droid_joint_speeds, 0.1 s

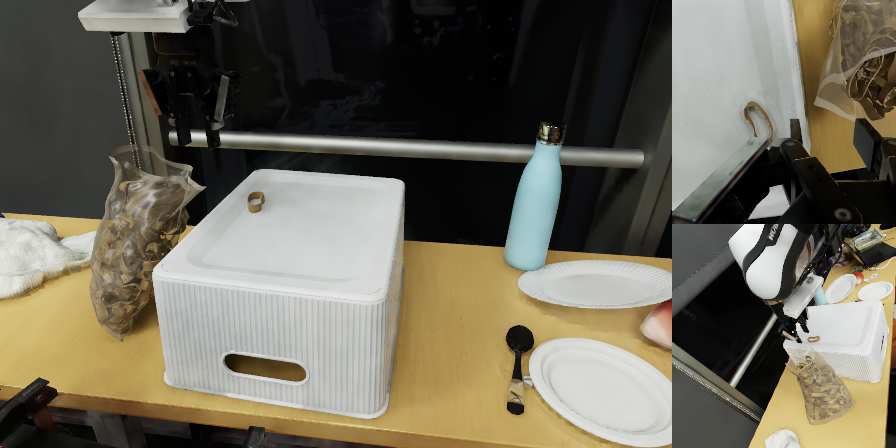R joints 8 21 1 -105 -2 128 13, 634 94 261, 1 -1 -100, 5 100 -1, 44. Camera 88 -268 443, 86 25 -45, 29 -96 1

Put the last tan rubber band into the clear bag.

[-0.15, 0.08, 0.01, 0.02, 0.02, 0.08, -0.58, 0.51]
